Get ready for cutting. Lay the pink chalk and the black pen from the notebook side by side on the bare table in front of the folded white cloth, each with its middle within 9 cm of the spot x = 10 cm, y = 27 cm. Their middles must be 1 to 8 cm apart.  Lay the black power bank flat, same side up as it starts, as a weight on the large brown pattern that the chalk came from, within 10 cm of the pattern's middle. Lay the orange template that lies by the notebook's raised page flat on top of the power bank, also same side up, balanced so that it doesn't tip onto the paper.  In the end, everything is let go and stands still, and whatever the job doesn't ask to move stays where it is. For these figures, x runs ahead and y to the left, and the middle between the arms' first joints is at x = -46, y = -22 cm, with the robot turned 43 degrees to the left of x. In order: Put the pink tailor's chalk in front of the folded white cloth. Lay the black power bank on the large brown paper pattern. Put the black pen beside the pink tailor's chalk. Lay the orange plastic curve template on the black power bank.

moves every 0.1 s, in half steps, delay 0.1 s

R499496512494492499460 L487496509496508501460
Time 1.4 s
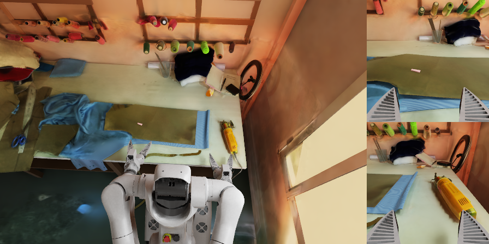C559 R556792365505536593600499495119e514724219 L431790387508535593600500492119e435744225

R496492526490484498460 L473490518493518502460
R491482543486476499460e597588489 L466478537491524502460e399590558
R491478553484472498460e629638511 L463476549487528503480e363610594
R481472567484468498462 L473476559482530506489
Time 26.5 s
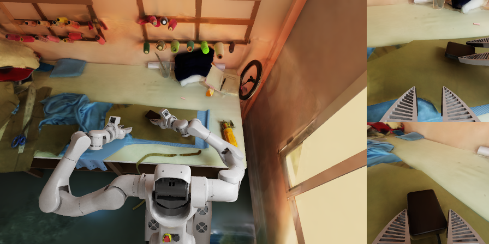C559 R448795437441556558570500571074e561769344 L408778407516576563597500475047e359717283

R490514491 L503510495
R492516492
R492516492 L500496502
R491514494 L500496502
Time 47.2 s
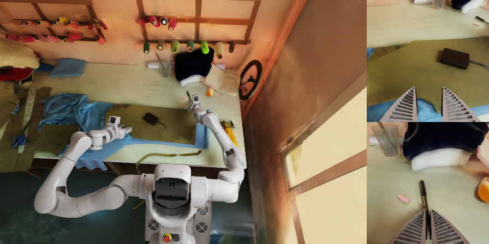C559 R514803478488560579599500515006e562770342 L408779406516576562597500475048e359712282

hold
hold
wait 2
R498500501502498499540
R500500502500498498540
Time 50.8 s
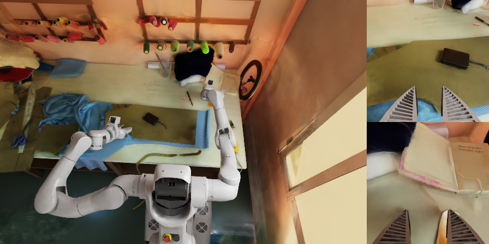C559 R549800494516577562597500474072e545746364 L408779406516576562597500475048e359712282

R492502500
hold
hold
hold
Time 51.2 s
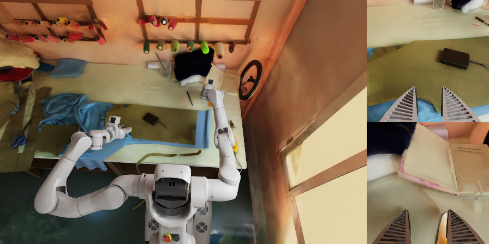C559 R548800494516577562597500474072e544746364 L408779406516576562597500475048e359712282

R505496479505500497500
R509492457511498497500
R510504436513496497500
R513512431511498497500
R512516443507498498500
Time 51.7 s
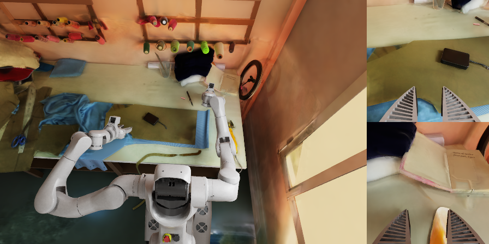C559 R550796485517570569597501476072e547759355 L408779406516576562597500475048e359712282

R508516452505500497500
R510512461505502497500
R495516464
R503512470502500499500
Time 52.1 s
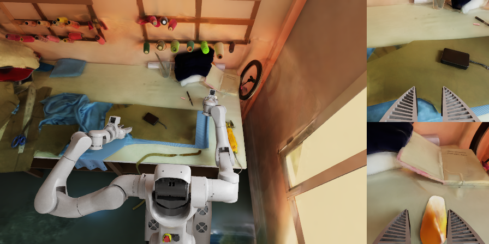C559 R551797478518567572597500476072e546768347 L408779406516576562597500475048e359712282

R501508478
R504508483
R508506485502502499500
R503504486
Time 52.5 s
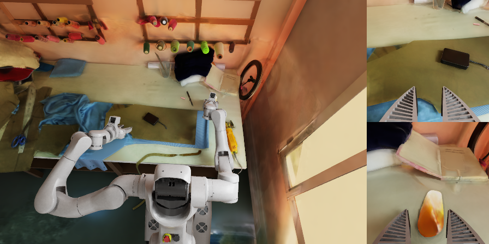C559 R552798474518566573597500476072e545772343 L408779406516576562597500475048e359712282

R503506488e479510486
R503504488e476508488
R491506487502500500500
R496504491
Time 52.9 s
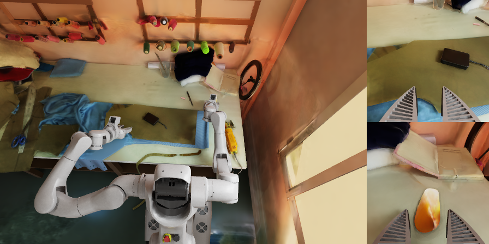C559 R553799472520565573597500475072e543774340 L408779406516576562597500475048e359712282

R497504495
hold
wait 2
R501502504
R502504507
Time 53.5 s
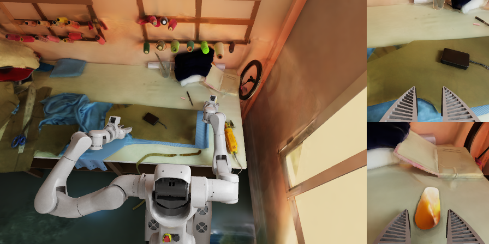C559 R552799471519565574597500475072e542774339 L408779406516576562597500475048e359712282

R504504509
R503502511e485494509
R502500509e480494507
R494504507
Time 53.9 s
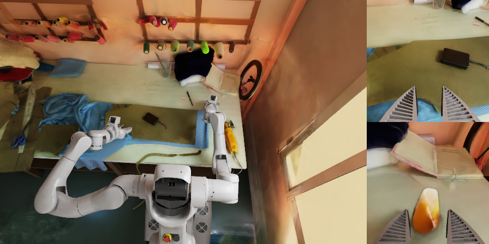C559 R553800473520564574597499474072e542774340 L408779406516576562597500475048e359712282

R500506508
R504504509500502500500
R502500509
R500502508
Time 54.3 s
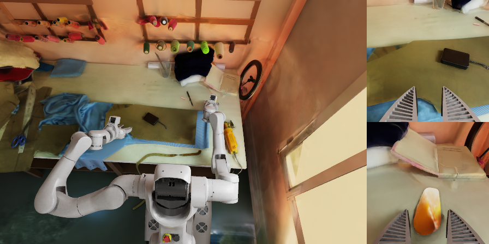C559 R553802474520565573597500474072e541774340 L408779406516576562597500475048e359712282

R500504508e486494505
R502504507e483496504
R496506501
R498510500
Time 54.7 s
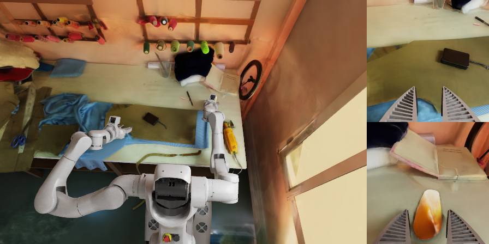C559 R553802476520564574597499474072e539773340 L408779406516576562597500475048e359712282

R502510499
R502508499
R502506499
R500506500
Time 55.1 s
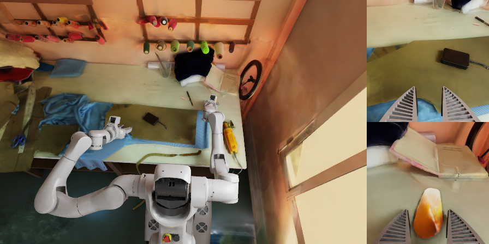C559 R553803476520565574597500474072e539773340 L408779406516576562597500475048e359712282

R500506500
R500506500e488498499
R500506498e487498501
R495506497
